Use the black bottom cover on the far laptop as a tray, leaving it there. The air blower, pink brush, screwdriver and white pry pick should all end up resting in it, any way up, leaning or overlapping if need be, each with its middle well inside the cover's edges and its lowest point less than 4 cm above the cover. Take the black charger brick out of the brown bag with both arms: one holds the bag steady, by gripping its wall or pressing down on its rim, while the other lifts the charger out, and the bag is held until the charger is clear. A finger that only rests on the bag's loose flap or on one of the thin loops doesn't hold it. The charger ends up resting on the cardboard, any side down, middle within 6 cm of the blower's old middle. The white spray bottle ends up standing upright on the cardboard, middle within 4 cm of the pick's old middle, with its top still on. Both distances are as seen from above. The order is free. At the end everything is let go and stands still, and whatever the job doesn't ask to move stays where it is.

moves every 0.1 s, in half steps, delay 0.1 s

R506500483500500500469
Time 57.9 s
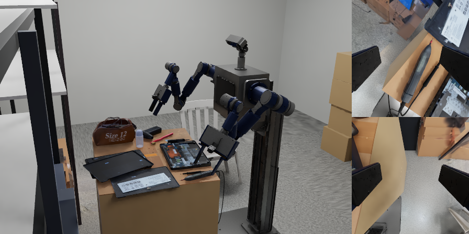C520 R460692784454586478465505593086e502690825 L530692599453586479423471556087e563688647

R511496466501502503470
R521492433500504504489
R530492409502504505500e478482438
R535490394502504507500e478476428
R536490392502504507500
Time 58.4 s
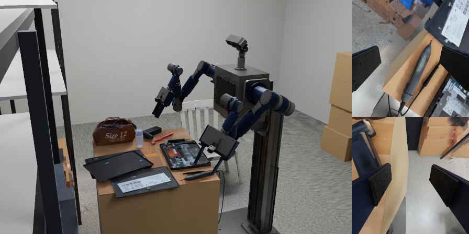C520 R466691768452585480469504595057e500688813 L530692599453586479423471556087e563688647

R537490388502504507500
R539492391500504504500
R547498392500504504500
R552502396500506506500
R561510399500504506500e532486420
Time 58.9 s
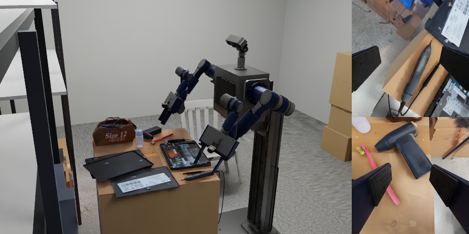C520 R478691739448584485474502597056e503684788 L530692599453586479423471556087e563688647

R568516404500504504500e541490425
R570522415502504505500
R574526421500504504500
R558520443
R540514462501500503500
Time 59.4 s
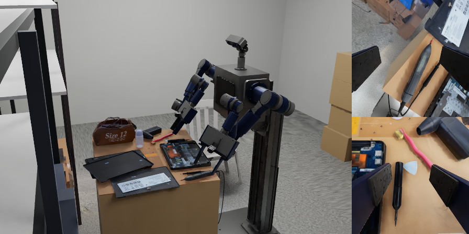C520 R496696716443581487479500598056e514682770 L530692598453586479423471556087e563688647

R519506484
R504500495
hold
hold
R499508502500500500475
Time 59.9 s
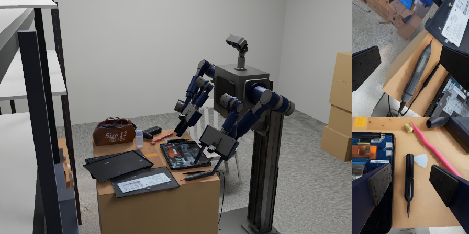C520 R500698712442581488479499598056e518682767 L530692598453586479423471556087e563688647

R500516500500502500475
R500520500500502500490
R500522500
R498526499
R498532499
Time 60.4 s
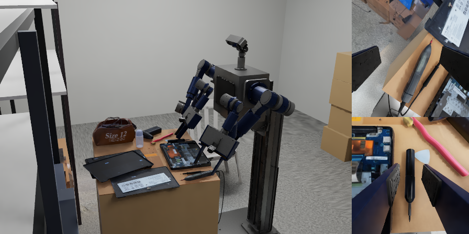C520 R500702712443581488480500598032e519684769 L530692598453586479423471556087e563688647

R499528502
R499522502
R497512501500500500477
R497502501500500500477
R500500500500500500492
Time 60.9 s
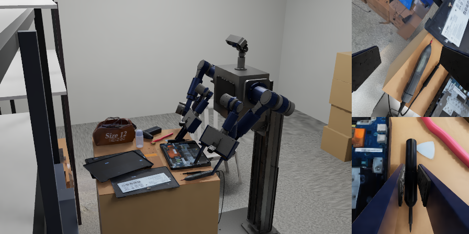C520 R500708712443581489480500598017e520687772 L530692598453586479423471556087e563688647

R500500500500500500493
R497500501500500500493
hold
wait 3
R496472494
R494444487499498502490
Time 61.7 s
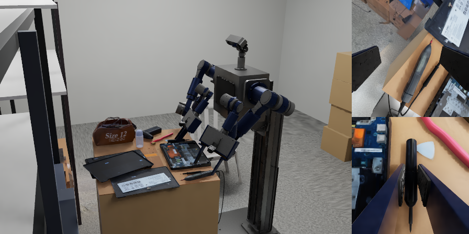C520 R500707712443581489480499598017e520686771 L530692598453586479423471556087e563688647

R474434450496488505490
R454434419495480507490
R439456400495478509490
R435480393495478509490
R434490390495478509490
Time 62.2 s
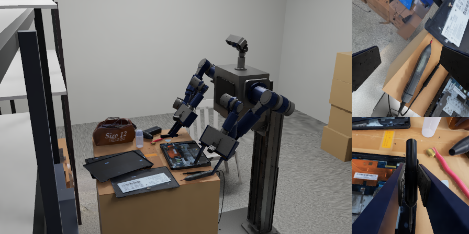C520 R489694694441577478466501594017e515676763 L530692598453586479423471556087e563688647

R434492386495478509490
R433494388495478509490
R433492388495478509490
R433492388495478507490
R435492388495476507490
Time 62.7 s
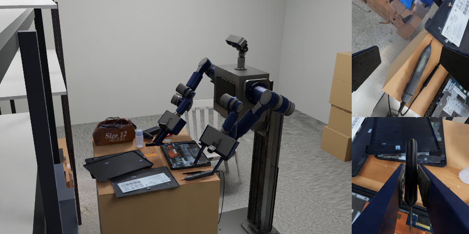C520 R471692664441571462447501585017e513667758 L530692598453586479423471556087e563688647

R435500388495476509490
R437510389495478509490
R451524409495480507490
R465536429496484505490
R480534463497492503490
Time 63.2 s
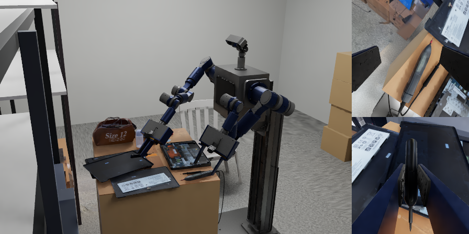C520 R456694638445566449432500573017e514651749 L530692598453586479423471556087e563688647

R497524486e512470485
R500514496500500500514
R503504499500500500510
Re497506503
hold
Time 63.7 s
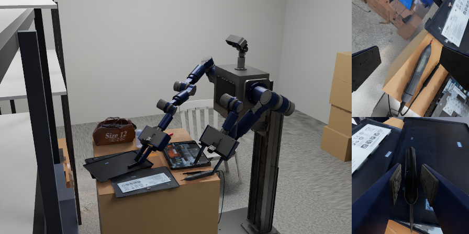C520 R454701633446564446429500570027e517641744 L530692598453586479423471556087e563688647

hold
hold
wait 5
R504474508501500498500
R506448513503502497500
R522446551507512486521
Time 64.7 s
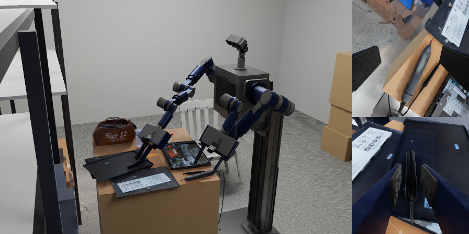C520 R454697634447565446430500571027e515644746 L530692598453586479423471556087e563688647

R534448587512522473521e474530524
R542476610516524468506
R547496616516524470500
R548504616514524469500
R548504616514524467500
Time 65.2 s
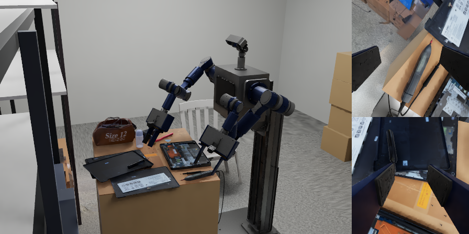C520 R464689659456583465446507584048e509651752 L530692598453586479423471556087e563688647

R548504618516526468500
R548504618516526470500
R548506618516524470500
R548504618516524468500
R548512618514526467500
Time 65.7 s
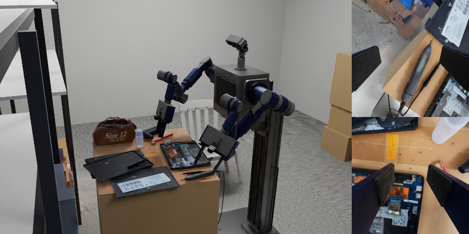C520 R476690688475596485467507594048e505656757 L530692598453586479423471556087e563688647

R547522616514526467500
R539536591515522471500
R528542568511518476500
R516536538504508489500
R506530513
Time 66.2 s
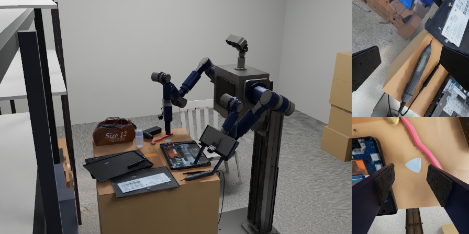C520 R487697715501600500490500599048e504666764 L530692598453586479423471556087e563688647

R501516503
R500504500
hold
hold
R498522499
R496544499
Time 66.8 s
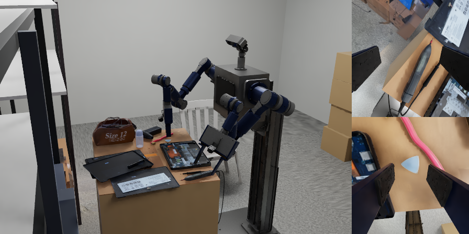C520 R488701716502600500490500600048e505669766 L530692598453586479423471556087e563688647

R497544501
R499536502
R500528500
R500522500
R500512500502502501483
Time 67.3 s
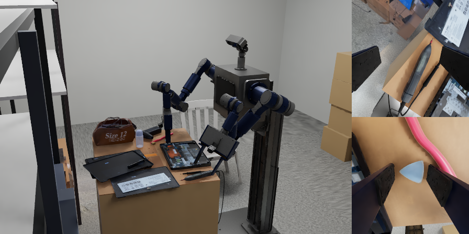C520 R488710716502600500490500600048e506674768 L530692598453586479423471556087e563688647

R500504500502502501483
R497502503502500501493
R499496502500500500495
R496498505500500500495
R499498502500500500495
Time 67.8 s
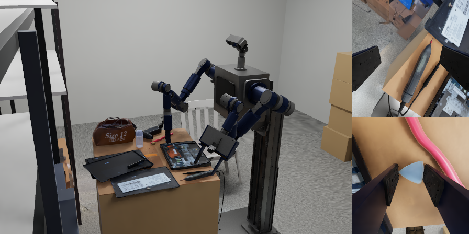C520 R488710716502600500491500600036e507674768 L530692598453586479423471556087e563688647

R500500500500500500505
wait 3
R500486500
R500472500
R500468500
R500470500
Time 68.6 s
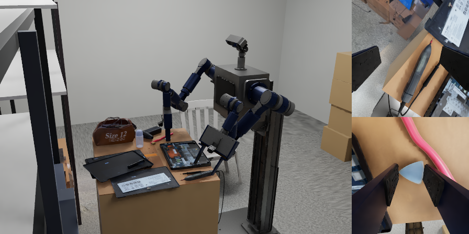C520 R487707716502600501491499600036e506673768 L530692598453586479423471556087e563688647

R500484500
hold
hold
hold
R489478483498494506500
R479458464494486511500
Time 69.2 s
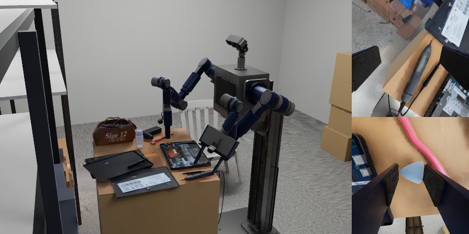C520 R487704716501600501491499600036e505671767 L530692598453586479423471556087e563688647

R466456447489482517500
R463462439489480519500
R459474433490480522500
R458486431490480522500
R456492428489480519500
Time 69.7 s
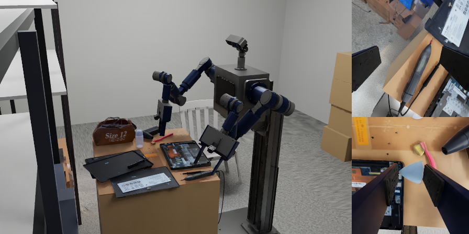C520 R477694701485598490472506596036e503661762 L530692598453586479423471556087e563688647

R454496428489480519500
R456498428488480521500
R456496428490480522500
R458496431490480520500
R456496428489480519500
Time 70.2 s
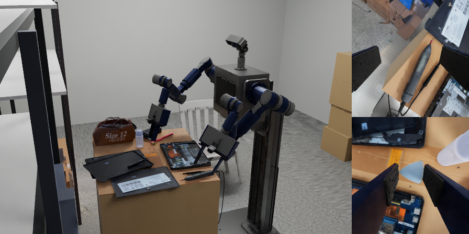C520 R467693683472593477455508589036e503658760 L530692598453586479423471556087e563688647

R456498428489480519500
R456498428490480520500
R456496428490480522500
R457496426488480521500
R458508429489478519500
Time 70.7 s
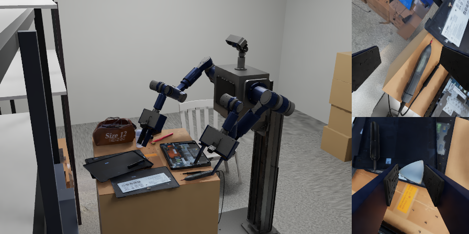C520 R455693664461583461437506578036e504654758 L530692598453586479423471556087e563688647

R459518431489478519500
R465530440489482519500
R469538446489482517500
R484536468495490509500
R495528490
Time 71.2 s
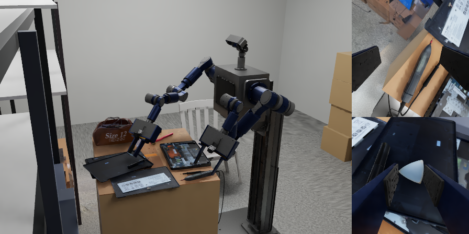C520 R444699646455571445422500563036e505653755 L530692598453586479423471556087e563688647

R500516496499500502514
R500504500500500500511
hold
hold
hold
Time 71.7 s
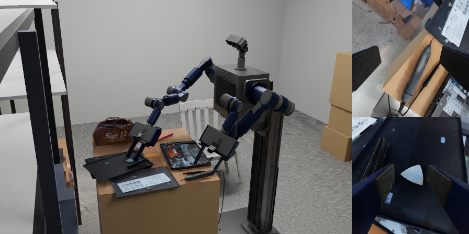C520 R444702645455570444422500563047e506653755 L530692598453586479423471556087e563688647

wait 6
R502476505
R505452510
R519444539500500500476
R535448573503500499476
R545468591503500499491
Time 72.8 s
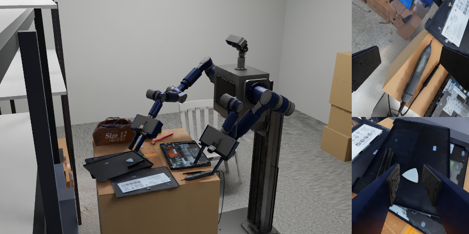C520 R447691650456570444422500563029e503657760 L530692598453586479423471556087e563688647

R547496603
R549508610503502499500
R549508608503502499500
R552508607505500498500
R552508607
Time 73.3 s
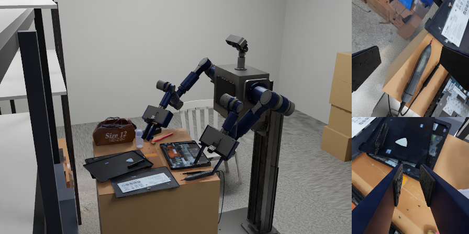C520 R460690678456572446423500564024e499673779 L530692598453586479423471556087e563688647

R549508608503502499500e505546566
R549508608e509542563
R550506606503502497500
R552508607
R550512606
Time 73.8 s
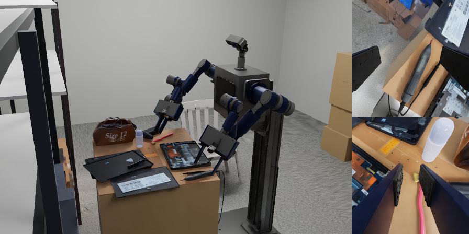C520 R474691706457574449423500564024e499683796 L530692598453586479423471556087e563688647

R549518604503500499500
R536516580
R526512557503500499500
R513508528
R504502508
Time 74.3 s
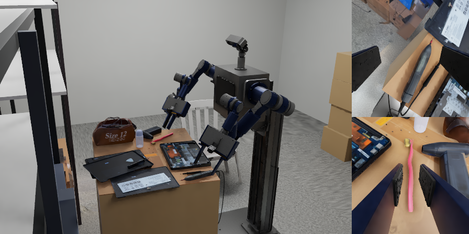C520 R484695727458576450423500564024e501688811 L530692598453586479423471556087e563688647

hold
hold
R491526490
R482550478500502500500
R488556487
R498548495
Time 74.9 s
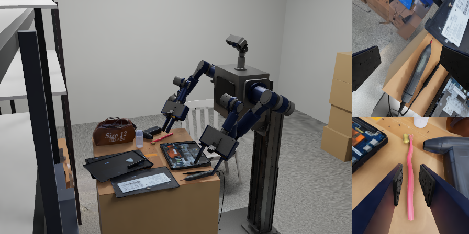C520 R482701725458576450424500565024e504690814 L530692598453586479423471556087e563688647

R500534500
R499526502
R500514500500500500483
R500504500500500500483
R500500500500500500495
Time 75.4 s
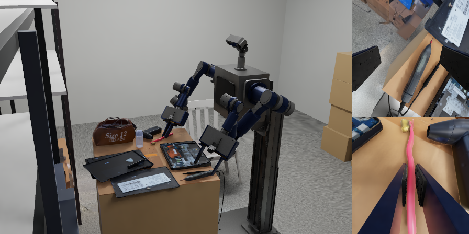C520 R482708725457576450424500565010e508693819 L530692598453586479423471556087e563688647

hold
hold
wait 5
R500476496
R496452492
R484436458
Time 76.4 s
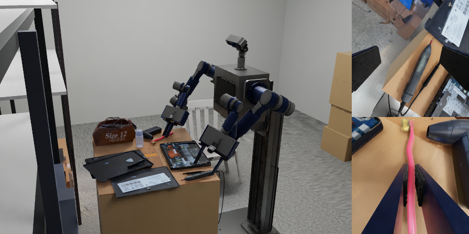C520 R482706725458576451424500565009e506692815 L530692598453586479423471556087e563688647

R472432427497502501500
R464452408497502503500
R460472391
R459486387497500503500
R457492386
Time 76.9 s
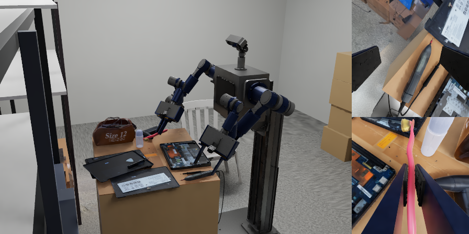C520 R473694703456575450425500566009e500683793 L530692598453586479423471556087e563688647

R458496388497500501500
R459494387497502503500
R459494387
R459494387497500501500
R459494387495500502500
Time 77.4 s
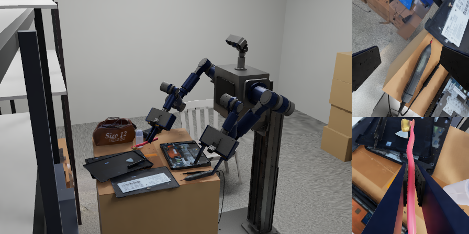C520 R461693673454573449426499567009e503673773 L530692598453586479423471556087e563688647

R459494387
R460506389497500501500
R462516390497502503500
R472528415
R484532441
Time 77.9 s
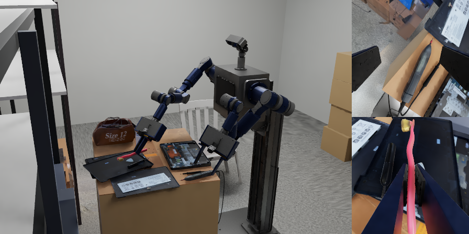C520 R450695647452570448427500568009e508655754 L530692598453586479423471556087e563688647

R491530467
R503524486
R503508493498500499510
R501504498500500500510
hold
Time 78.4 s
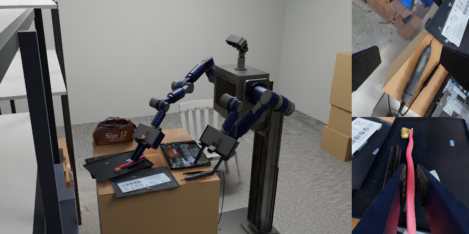C520 R448702638451570447426500568016e514638745 L530692598453586479423471556087e563688647

hold
hold
hold
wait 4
R499472502
R500444504
